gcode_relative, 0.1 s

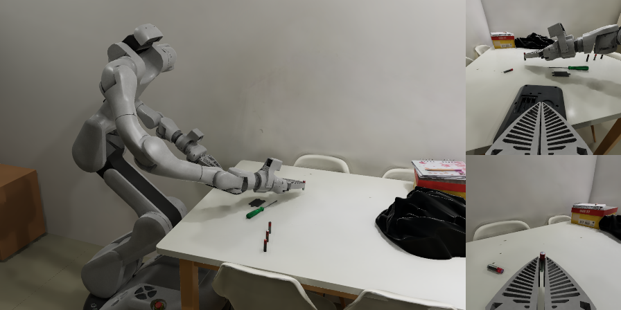R 623 123 50, 58 76 -29, 80 -61 1, 8. L 265 130 56, 87 -21 -44, -24 -97 0, 0. Camera 967 -1675 838, -32 89 -34, 94 34 0

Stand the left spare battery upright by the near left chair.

T1 G91 G1 X0.0 Y0.0 Z-1.8 A0.0 B0.0 C0.0 S0.0
